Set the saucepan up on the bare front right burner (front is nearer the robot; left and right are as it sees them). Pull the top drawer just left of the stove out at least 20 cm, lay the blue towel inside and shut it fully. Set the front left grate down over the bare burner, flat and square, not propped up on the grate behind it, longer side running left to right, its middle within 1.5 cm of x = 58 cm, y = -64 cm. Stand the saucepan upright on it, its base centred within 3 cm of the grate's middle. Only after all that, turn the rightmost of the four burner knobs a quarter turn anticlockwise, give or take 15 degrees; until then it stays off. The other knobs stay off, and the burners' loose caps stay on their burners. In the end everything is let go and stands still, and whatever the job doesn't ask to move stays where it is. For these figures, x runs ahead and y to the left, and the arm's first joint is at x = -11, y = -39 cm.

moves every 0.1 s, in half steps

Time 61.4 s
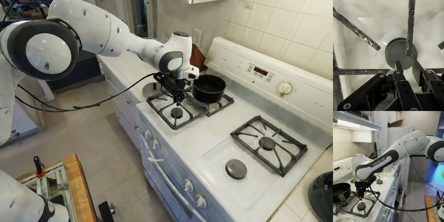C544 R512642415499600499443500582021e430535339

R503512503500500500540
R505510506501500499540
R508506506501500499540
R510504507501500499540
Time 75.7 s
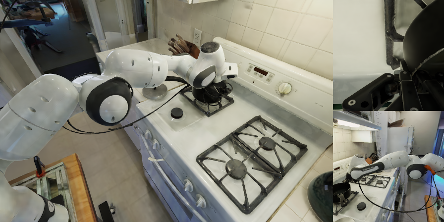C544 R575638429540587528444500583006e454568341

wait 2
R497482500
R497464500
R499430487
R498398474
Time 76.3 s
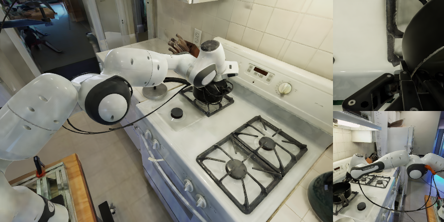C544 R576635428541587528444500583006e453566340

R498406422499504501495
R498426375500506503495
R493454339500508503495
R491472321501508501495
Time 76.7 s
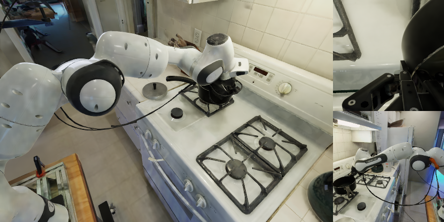C544 R579626411543587524449502586006e451553335

R484482320503506503495
R480482324504506502495
R477478330504504502495
R478474337506504500495
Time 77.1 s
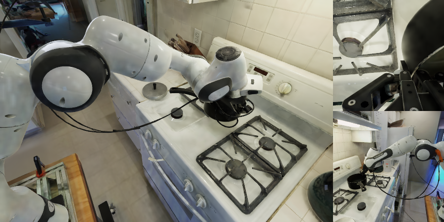C544 R581627381543588520455502589006e449539326

R481470340504504499495
R483468342506504497495
R487468347507504496495
R492468348507504496495
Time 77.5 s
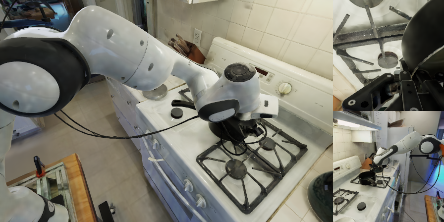C544 R581627353543588517460502592006e447531316

R494468348507504496495
R499466350506504495495
R501468359506504495495
R504470367504504493495
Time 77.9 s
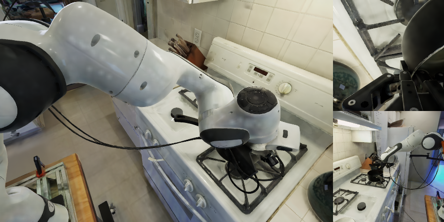C544 R581627326544589515466501594006e447526306

R504492403504502493495
R506512434504500493495
R505524476504498493495
R508528503504496493495
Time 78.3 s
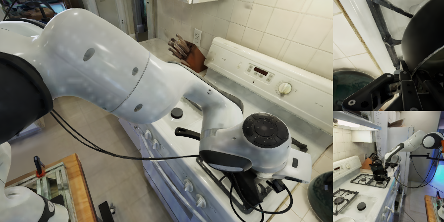C544 R580632312544589515468500595006e447525301

R515524516503496492495
R521520519502496493495
R524508516500496492495
R522504512499494493495
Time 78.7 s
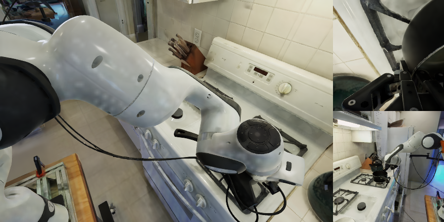C544 R579635313544588516469499595006e448526301

R521504511499494493495
R521502511499494493495
R521502511499494493495
R520502509500494494495
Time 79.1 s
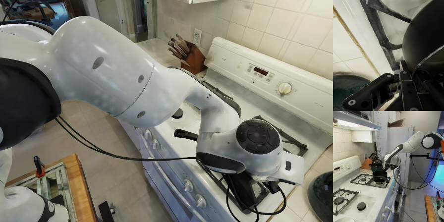C544 R580635314545588516468499595006e449526301

R518502508499496496495
R517502506
R515502505
R513502502
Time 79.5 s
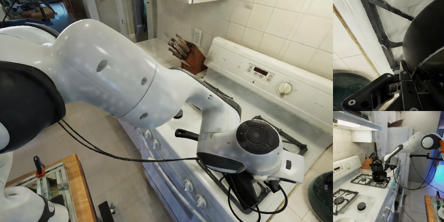C544 R581635315546587516466500594006e450527301

R508500500
R504500499
hold
hold
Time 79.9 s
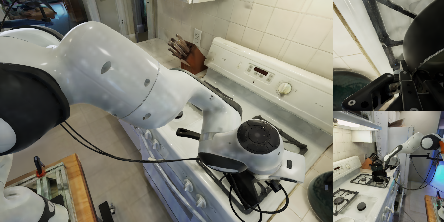C544 R582636315546587516466500594006e450528301

hold
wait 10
R497496497500500500531
R497496497500500500531
R496494498500500500528
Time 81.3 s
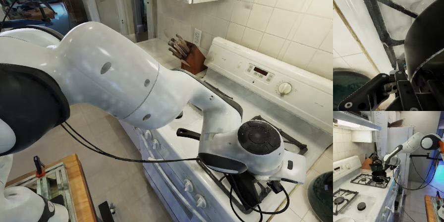C544 R582636314547587516466500594017e450528301

R496494501501500501519
R489480502503502503511
R486466502504504504500
R469432499508510509500
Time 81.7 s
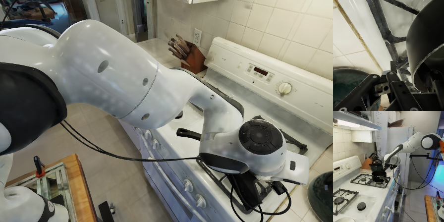C544 R583634314547587516469500595036e450527301

R449402499511514514500
R401408503528530523500
R357424506544544530500
R313464509557554534500
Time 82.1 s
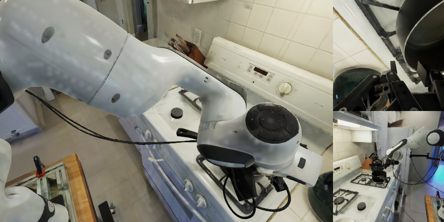C544 R575620312544588520487484598036e440519298

R287494511564558536500
R280522509565562537500
R286536507568562537500
R320540505565566537500
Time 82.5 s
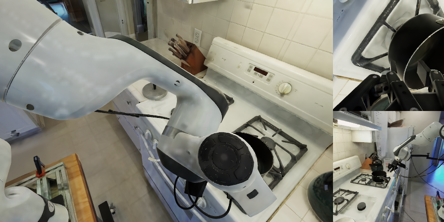C544 R550623312539585535524454585036e425511292

R356540501565566537500
R387542497564568536500
R407546494564570536500
R420552491564570536500
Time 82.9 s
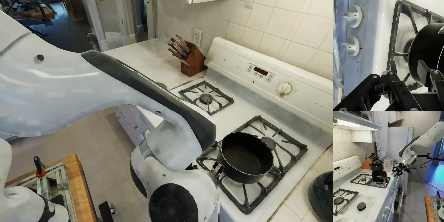C544 R535631310540579547560439552036e419508289

R427556489563570534500
R437558485564570533500
R444562484563570534500
R454570483564570533500
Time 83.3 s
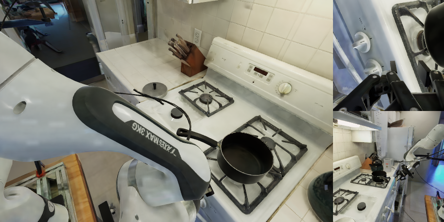C544 R526639307546570554581442506036e420509287

R462576481566570532500
R471584481568570529500
R478588477570570527500
R484594474570570527500
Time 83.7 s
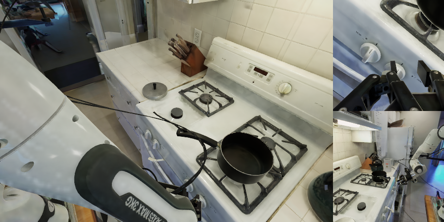C544 R522650304558558558582461458036e428512287

R490596471570568527500
R492590474563562526500
R494584476556558524500
R495566483543544517500
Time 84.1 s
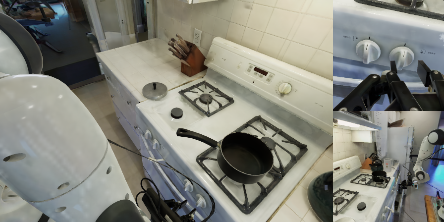C544 R521662299569548554566488426036e441519288

R496550490534534512500
R496530496521522508500
R499514499513512505500
R501504501507506502500
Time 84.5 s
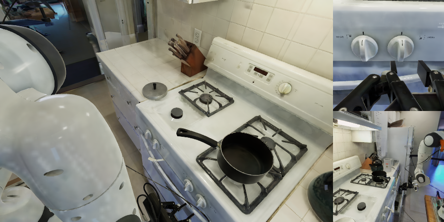C544 R520667298572546552559498419036e447523288

R501500501506504500500
R501500501506504500500
hold
hold
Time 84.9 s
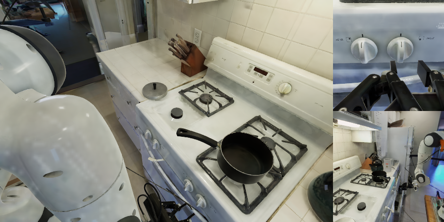C544 R521666298573545552558500418036e447523287

hold
R499504501
hold
hold
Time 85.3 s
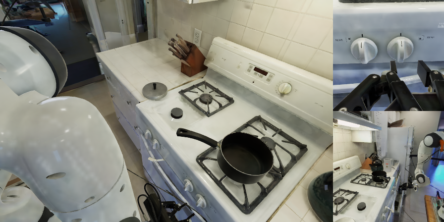C544 R521667298573545552557501418036e447523287

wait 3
R510502507
R518508513502500496500
R530514524503500494500
R537522528503500492500
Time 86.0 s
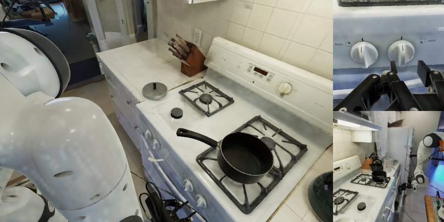C544 R523667300574542552556502417036e449525288

R542530530502498493500
R544534530502498493500
R542532527500496492500
R540530525499496493500
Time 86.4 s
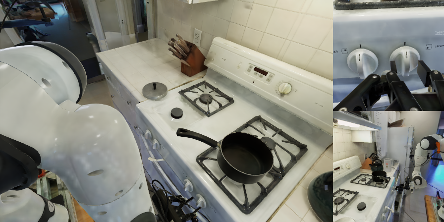C544 R528670305576538553556503417036e453529290

R526524516497498494500
R517516509
R510510505
R507506502
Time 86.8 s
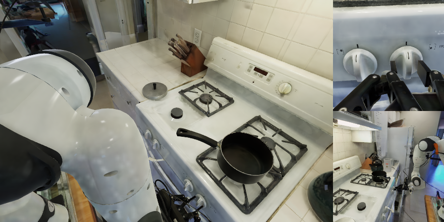C544 R531672306576537553556503417036e456532290

R504502502
R504502502
R503504503
R503504503
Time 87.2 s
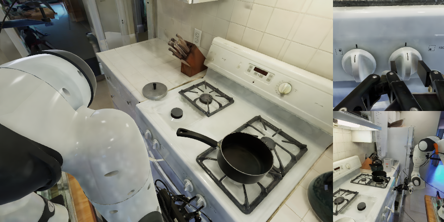C544 R531672306577537553556501417036e456532290

R500504503
hold
hold
hold
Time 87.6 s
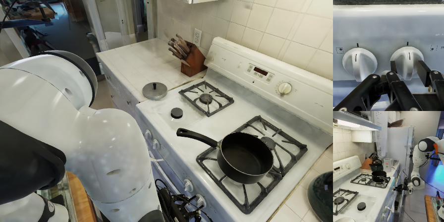C544 R531672307576537553557500418036e457533291

hold
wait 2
R500500497500500500464
R500500497500500500464
R500500500500500500467
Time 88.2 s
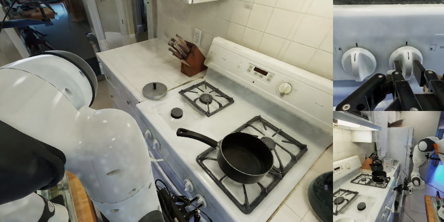C544 R531672306576537553557500418024e457533291

R500500500500498500476
R498500504501498501485
R496500507501498501489
R496500507501498501489
R496500507501498501489
R496500507
R496500507
R496500507
R496500507
R496500507494496497490
R496500507487494493490
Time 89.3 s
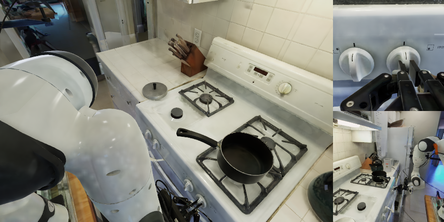C544 R532672305577537552557499417011e457533291

R497500506472492482490
R497500506461488473490
R497500506449488463490
R497500506439486456490
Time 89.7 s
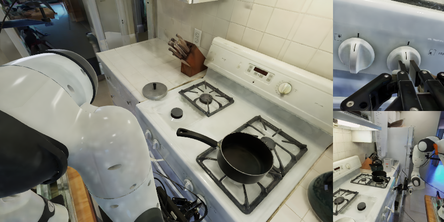C544 R532672305578537550560477423011e456533293

R497498506432484451490
R497498506429484448490
R497498506427484446490
R497498506427482446490
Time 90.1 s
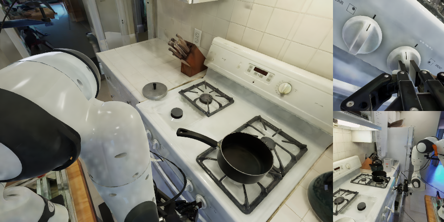C544 R532672305583534544555439444011e457534297

R497498506427482446490e515522516
R497498506427482446490e517524509
R497498506427484446490
R497498506427484446490
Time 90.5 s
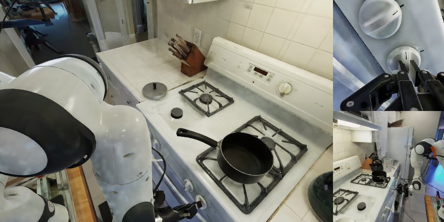C544 R532672305586528542542414472011e459537299

R497498506434486450490
R497498506440488457490e519524491
R497498506454492466490e515516478
R497498506464494473490
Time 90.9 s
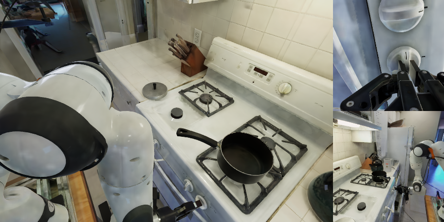C544 R532672305589522541523403502011e461541300

R497498506477496481490
R497498506486498488490
R497500506492500491490e505502482
R497500506493500493490
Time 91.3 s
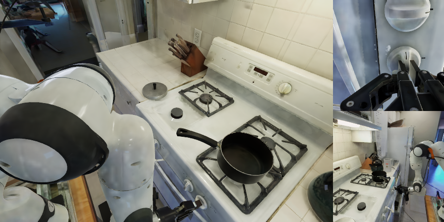C544 R532672305589520541517402510011e462541299

R497500506495500494490
R497500506496500496490
R497500506
R497500506
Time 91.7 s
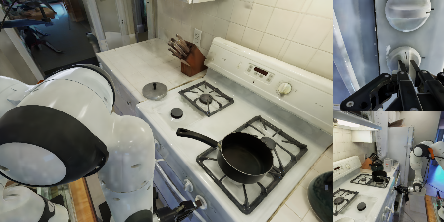C544 R532672305589520540517402510011e462541298

R496498504496500496529
R494498503496500496529
R485494495496500496528
R481488477496502496519e497486448
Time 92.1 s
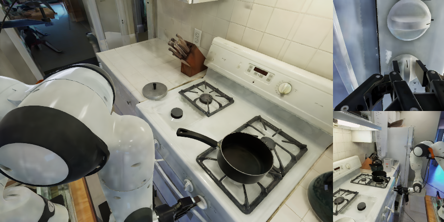C544 R530673308588520542517402511030e462541299

R466476455496504496511e491476435
R455466435497506494500
R455458429497508494500
R459456437497508494500
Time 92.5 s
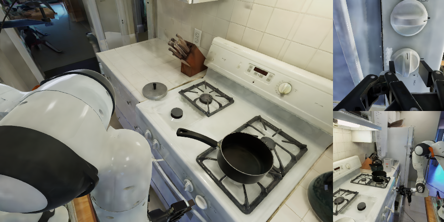C544 R524672304588520544517402511040e463541291

R474460455496508496500
R488464467496506496500e478468471
R498470474496506496500e481474477
R502474473496506496500
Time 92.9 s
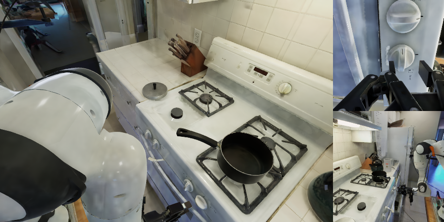C544 R521670302588520543517402511040e462539289

R502478473496508496500
R502480473496508496500
R501482477497506497500
R502486484
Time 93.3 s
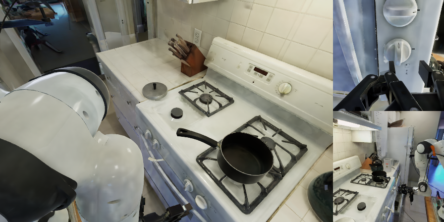C544 R521668299589519541515402512040e460537287

R502492493
hold
R500504503
R501506501
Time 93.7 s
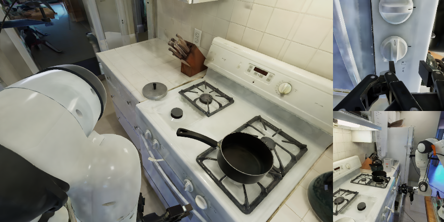C544 R521667299590518540514402512040e460536287

R500506500
R501506499
R501506499
R501506499
R503504500
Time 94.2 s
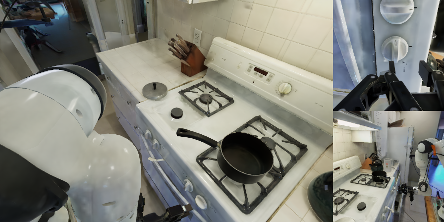C544 R521667299590518540515402512040e460536287

R503504500
R503504500
R503502500
R503502500
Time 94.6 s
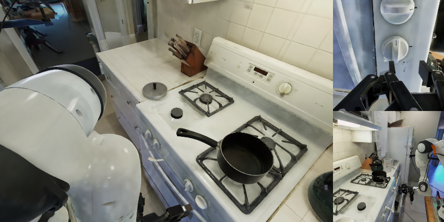C544 R521667299590519540515402512040e460536287

R503502500
hold
hold
hold
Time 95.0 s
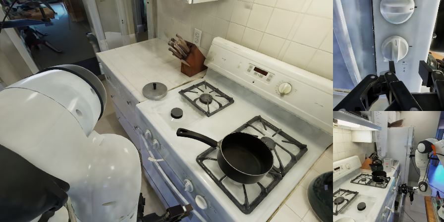C544 R521667299590519540515402512040e460536287

hold
hold
hold
hold
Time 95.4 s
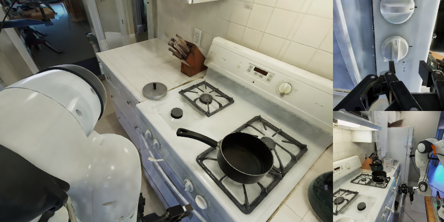C544 R521667299590519540515402512040e460536287

done
